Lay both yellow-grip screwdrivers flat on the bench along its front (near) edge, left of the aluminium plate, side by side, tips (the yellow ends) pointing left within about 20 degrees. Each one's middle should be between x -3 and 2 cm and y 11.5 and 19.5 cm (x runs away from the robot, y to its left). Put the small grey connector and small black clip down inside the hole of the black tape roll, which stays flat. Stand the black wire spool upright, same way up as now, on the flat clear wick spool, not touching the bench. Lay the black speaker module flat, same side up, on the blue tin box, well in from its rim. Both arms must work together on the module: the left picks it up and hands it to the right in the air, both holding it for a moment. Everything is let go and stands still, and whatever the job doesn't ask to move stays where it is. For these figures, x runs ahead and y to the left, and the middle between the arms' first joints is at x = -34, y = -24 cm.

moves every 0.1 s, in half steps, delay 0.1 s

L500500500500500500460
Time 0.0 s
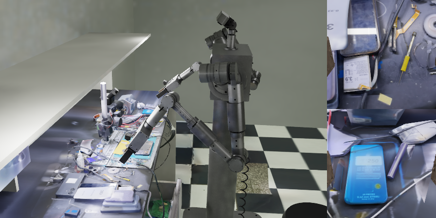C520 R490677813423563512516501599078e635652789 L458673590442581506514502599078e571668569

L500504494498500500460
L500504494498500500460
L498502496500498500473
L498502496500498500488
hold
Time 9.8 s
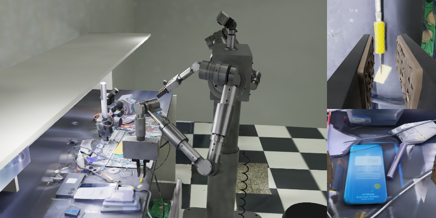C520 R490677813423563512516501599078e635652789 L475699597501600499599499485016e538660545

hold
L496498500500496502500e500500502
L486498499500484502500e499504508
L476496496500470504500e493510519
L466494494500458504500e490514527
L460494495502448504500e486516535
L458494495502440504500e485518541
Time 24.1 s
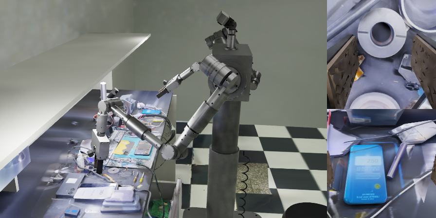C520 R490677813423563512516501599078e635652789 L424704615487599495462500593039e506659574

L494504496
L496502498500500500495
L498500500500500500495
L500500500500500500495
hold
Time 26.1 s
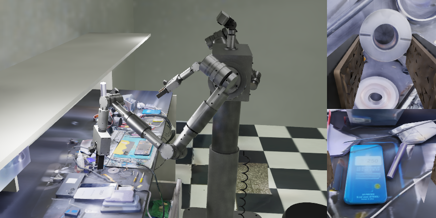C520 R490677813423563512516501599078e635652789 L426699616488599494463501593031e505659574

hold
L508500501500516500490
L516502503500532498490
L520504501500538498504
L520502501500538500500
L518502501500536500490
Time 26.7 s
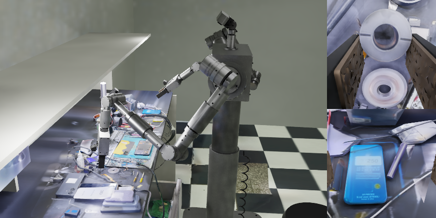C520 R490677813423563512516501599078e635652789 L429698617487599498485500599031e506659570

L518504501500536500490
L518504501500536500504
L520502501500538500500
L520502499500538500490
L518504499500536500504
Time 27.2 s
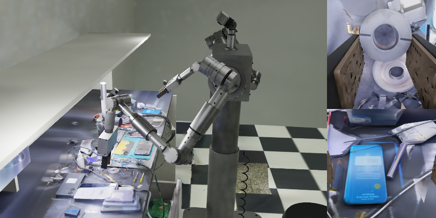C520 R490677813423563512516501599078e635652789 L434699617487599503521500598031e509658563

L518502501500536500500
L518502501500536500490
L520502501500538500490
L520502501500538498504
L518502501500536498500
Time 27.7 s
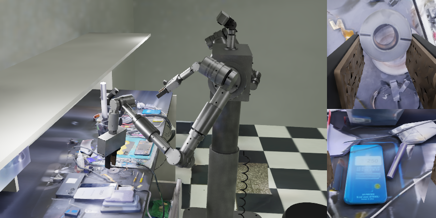C520 R490677813423563512516501599078e635652789 L439699618489599507554500584031e511656556

L518502501500536500490
L516508499500530500504
L512514499500522500500
L506516500500510500500
L502516500500502500490
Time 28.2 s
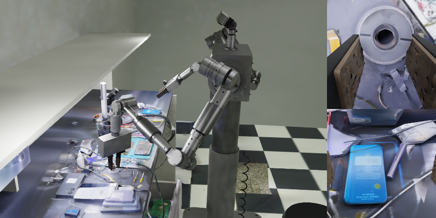C520 R490677813423563512516501599078e635652789 L443701618492599510574499567031e512655552

L500508500500500500504
hold
L500500500500500500514
L500500500500500500510
hold
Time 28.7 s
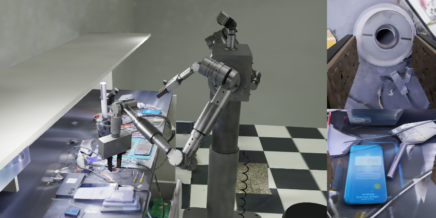C520 R490677813423563512516501599078e635652789 L443702618492599510574499567041e513655551

hold
L500496500
L500490500
L500484500
L500478500
L496478502510508505500
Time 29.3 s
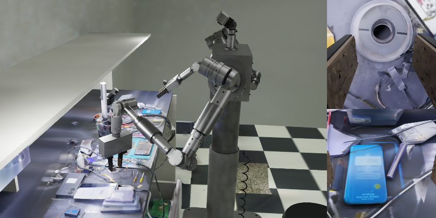C520 R490677813423563512516501599078e635652789 L444701617492599510575499566041e513655551

L490482505521514511500
L490484501525516510500
L490484501523516508500
L490484501523514508495
L492484501525514510495
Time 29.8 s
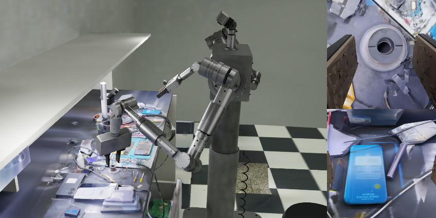C520 R490677813423563512516501599078e635652789 L441695619487594530583494555040e519655545

L492482501525514510500
L492484501525516510500
L490484503525516510500
L490484501523514508500
L494490500512508505500
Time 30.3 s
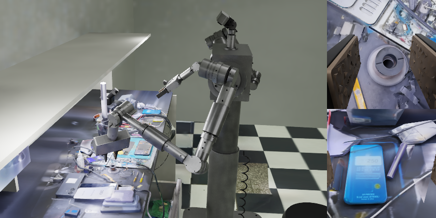C520 R490677813423563512516501599078e635652789 L438690620484583553592492540037e527655541

hold
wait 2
L498502498e498500502
L494508494504506500500e496502506
L485514493508512499500e489504511
L479516491512516501500e485506517
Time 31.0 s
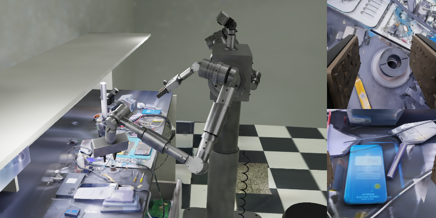C520 R490677813423563512516501599078e635652789 L437692618486580558594491534037e528656541

L478516494516518503500e481508521
L476516496520520505500e480508523
L476512500526520506500e478508526
L476508506531520508500e478508528
L479504509531518510500e478508528
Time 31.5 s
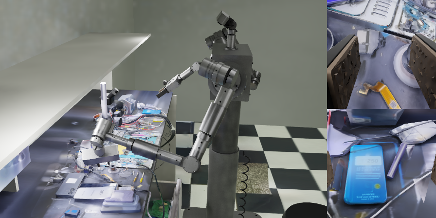C520 R490677813423563512516501599078e635652789 L431696617495567574599491515037e523658547

L483498511529514512500e482506523
L485496511527510512500e487506519
L489496509521506511500e491504515
L492496507512502505500e495504510
L498498504e496502504
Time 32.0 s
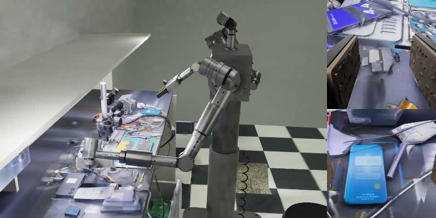C520 R490677813423563512516501599078e635652789 L427696619497548588600499503037e519659552

hold
hold
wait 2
L500504502
L498508502498498500500
L500510504
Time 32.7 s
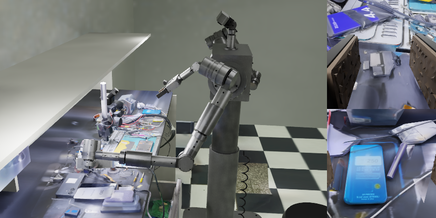C520 R490677813423563512516501599078e635652789 L426696619497547588600500503037e519660553

L500510504500496500500
L500510502
L500510502
L500506502
L500504502500498500500
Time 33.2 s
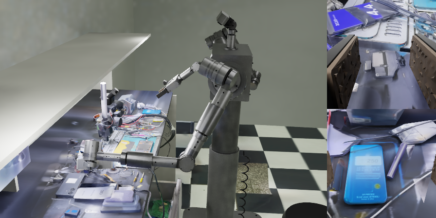C520 R490677813423563512516501599078e635652789 L426698620495547588600500505037e520660553

L500506502
L500506502
L500506502500498500500
L500506502
L500506500
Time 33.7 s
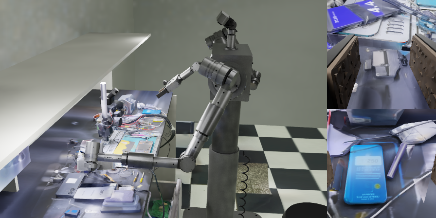C520 R490677813423563512516501599078e635652789 L426699621494547588600500507037e521661554

L500504500500498500500
L500504502
L500504502
L500504502500498500500
L500506502
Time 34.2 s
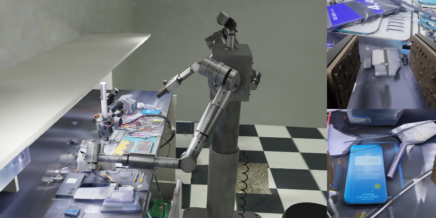C520 R490677813423563512516501599078e635652789 L426700621493547588600500508037e522661554

L500506502
hold
hold
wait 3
L502508500500498500500
L502512502
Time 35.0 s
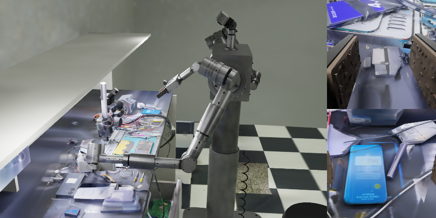C520 R490677813423563512516501599078e635652789 L426701622492547588600500509037e522662555

L504514504
L502512502
L502510502
L500508500
L500506500500498500491
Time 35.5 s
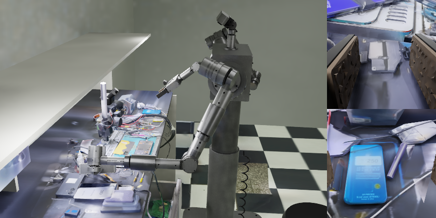C520 R490677813423563512516501599078e635652789 L426704622491547588600500510037e523662555

L500502500500498500491
L500502500500500500494
hold
L500500500500500500495
hold
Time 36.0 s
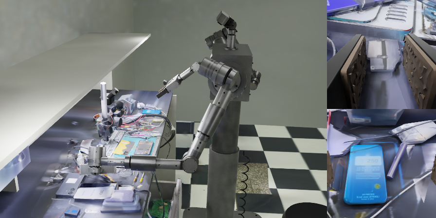C520 R490677813423563512516501599078e635652789 L426704622491546588599500510026e524663556

hold
hold
R500500500500500500461 L500500500500500500493
R500500500500500500461 L500500500498500500493
R500492500500500500480 L500486500500500500494
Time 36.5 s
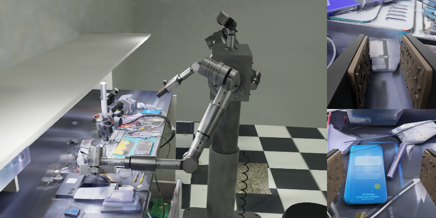C520 R490677813423563512516501599051e635652789 L426704622491547588599500510022e524663555

R500482500500500500495 L500472500500500500494
R500472500 L500456500500500500494
R500466500 L500444500500500500504
R498462500 L500440500
R498462500 L500442498
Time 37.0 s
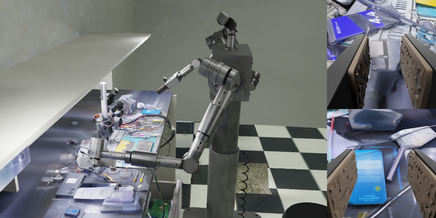C520 R490671813423563512516501599039e634654790 L426695623491547588599500511022e524662554

R500480500 L502468498
R500496500 L502492500
hold
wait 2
L507498514498502500500e500502504
L521490549496506498500e501506514
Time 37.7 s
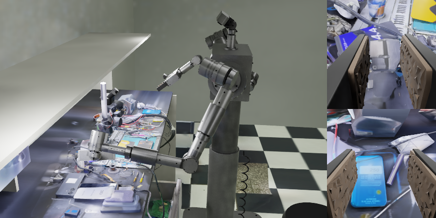C520 R490667813423563512516501599039e631655792 L426689623491547588599501510022e524661553

L547476595496512496500e502512528
L571462635496516496500e505518542
L591446658494518498500e506520552
L612426669496518500500e506520560
L624410664500518500500e508520562
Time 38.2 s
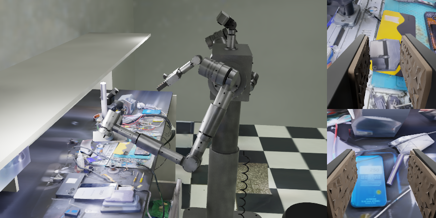C520 R490667813423563512516501599039e631655792 L444679653503552586600497499022e525665562

L633402651504516502500e508516564
L631396631506512504500e512514559
L617406600508510503500e509510549
L593420570508508503500e509508539
L557452538504504502500e504504524
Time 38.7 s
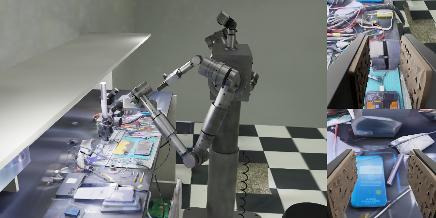C520 R490667813423563512516501599039e631655792 L477654687512548587599499486022e527669576

L523482514e501502510
L504496502
hold
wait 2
R495502492498496500500e498502502
R484504467496488502500e490506507
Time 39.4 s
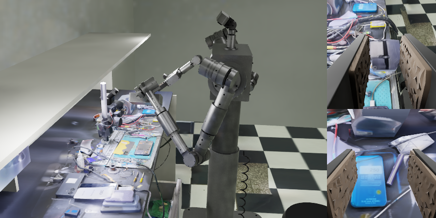C520 R490667813423563512516501599039e631655792 L482650691513547587599500485022e528669579

R469508432492478503500e481514513
R459510399488466505500e469520518
R453506371487454509500e461524523
R454502349483448511500e452528527
R458492330481444513500e440530532
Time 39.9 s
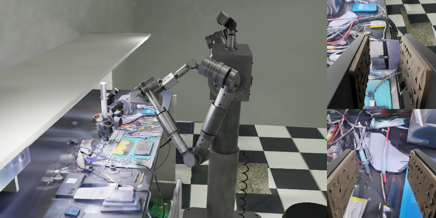C520 R481669788421559482485510598039e624659796 L482650691513547587599500485022e528669579

R468480322481438515500e432530535
R482472321481436519500e426530533
R496466322480436523500e424526533
R508460331480440523500e420522534
R516460349480444523500e416518534
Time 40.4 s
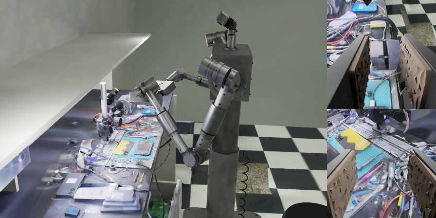C520 R476664740439538430431518570039e606667805 L482650691513547587599500485022e528669579

R521460368482448523500e414514530
R523464392481454521500e416510528
R520468410483460521500e420506526
R517474427485466519500e425502521
R510478443487472515500e431498519
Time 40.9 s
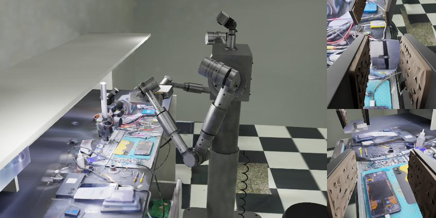C520 R481655710471515406405508531039e585669812 L482650691513547587599500485022e528669579

R507484457489478513500e441496516
R504488470491484511500e453496511
R499490480492490507500e466496508
R499494488496494504500e478498505
R500498496e492498501
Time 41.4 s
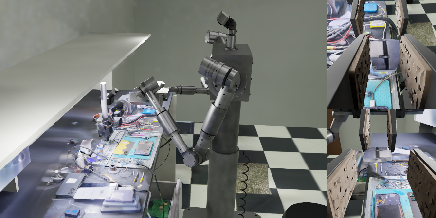C520 R483651701486504401401500514039e572669815 L482650691513547587599500485022e528669579

hold
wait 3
R501500488e498502494
R504500466e493504482
R503498462e491506481
R503498480e495502490
